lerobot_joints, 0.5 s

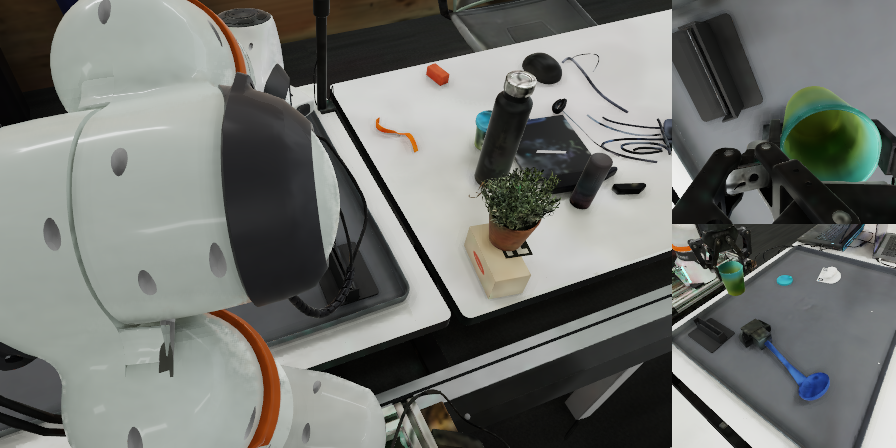R joints -31 -19 15 -149 6 132 -1, 394 -108 187, -4 0 -100, 34 94 -1, 65. Camera -207 -11 869, 60 -22 -77, -34 -94 0
{"j1.pos": -30.7, "j2.pos": -18.5, "j3.pos": 15.3, "j4.pos": -149.4, "j5.pos": 6.1, "j6.pos": 131.8, "j7.pos": -1.0, "grip.pos": 74}

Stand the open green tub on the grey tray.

{"j1.pos": -24.0, "j2.pos": -21.2, "j3.pos": 21.8, "j4.pos": -159.1, "j5.pos": 11.7, "j6.pos": 141.2, "j7.pos": 7.8, "grip.pos": 29}
